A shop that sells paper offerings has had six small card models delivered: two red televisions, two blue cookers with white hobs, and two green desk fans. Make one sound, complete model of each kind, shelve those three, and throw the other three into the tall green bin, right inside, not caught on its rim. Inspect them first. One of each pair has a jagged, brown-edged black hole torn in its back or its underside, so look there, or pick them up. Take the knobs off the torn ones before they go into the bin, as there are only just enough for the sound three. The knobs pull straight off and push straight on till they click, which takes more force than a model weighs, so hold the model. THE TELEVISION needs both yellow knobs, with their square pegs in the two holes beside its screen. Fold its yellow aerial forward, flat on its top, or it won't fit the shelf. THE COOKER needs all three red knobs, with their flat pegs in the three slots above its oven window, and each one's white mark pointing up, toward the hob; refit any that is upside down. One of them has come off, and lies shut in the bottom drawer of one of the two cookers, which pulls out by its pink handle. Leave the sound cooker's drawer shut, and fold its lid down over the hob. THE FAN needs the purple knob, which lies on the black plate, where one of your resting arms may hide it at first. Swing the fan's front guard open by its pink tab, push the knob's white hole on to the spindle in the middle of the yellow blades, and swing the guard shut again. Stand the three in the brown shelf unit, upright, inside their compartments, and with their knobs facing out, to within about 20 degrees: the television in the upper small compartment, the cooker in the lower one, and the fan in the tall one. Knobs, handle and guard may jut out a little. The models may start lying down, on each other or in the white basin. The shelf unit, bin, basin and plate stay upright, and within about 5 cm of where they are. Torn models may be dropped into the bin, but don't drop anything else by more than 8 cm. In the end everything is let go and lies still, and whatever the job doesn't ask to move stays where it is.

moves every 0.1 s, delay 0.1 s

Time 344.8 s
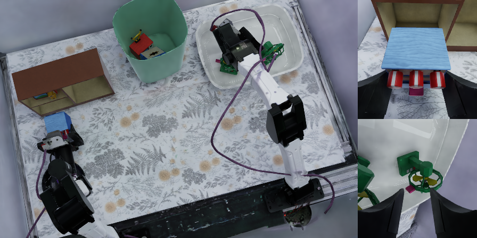C576 R576821389544574550559434546047 L403835324472514595596500529072

R511494503502502496500
R511494503502502496500
R510495502502502497500
R507496501501502498500
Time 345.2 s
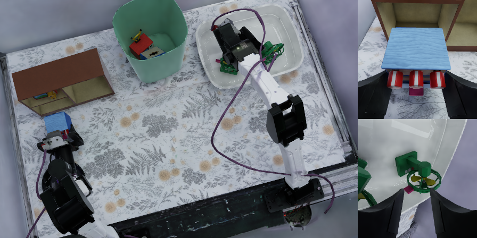C576 R577821390546573551558432544047 L403835324472514595596500529072

R504497500
R500497500
R499497500
R499498500
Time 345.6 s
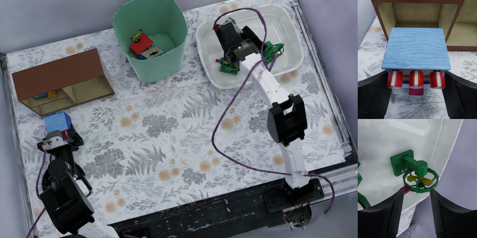C576 R579821390548572550558431543047 L403835324472514595596500529072

R499498500
R499498500
R499498500
R499498500
R499498500
R499499500
hold
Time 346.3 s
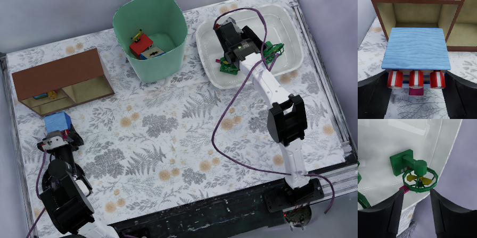C576 R579820390548572550558431544047 L402835324472514595596500529072

hold
L498500504
L497500508
L495499511
L497500508
L498503506
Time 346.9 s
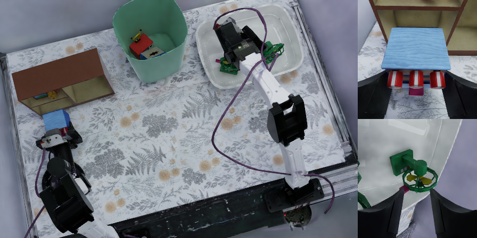C576 R579820390548572550558431544047 L401833326472512595596501528072

L498507505497500498490
L498507507497500498490
L497507508497500498490
L498508505496500498490
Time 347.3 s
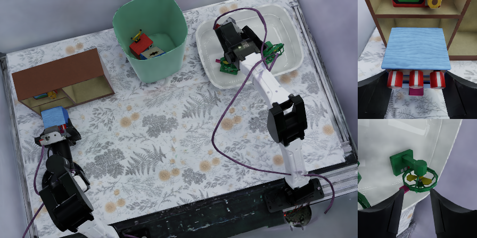C576 R579820390548572550558431544047 L400832329473510596596501527072

L499509502496500498490
L500510499496499498490
L501510498496499498490
L501509499496499498490
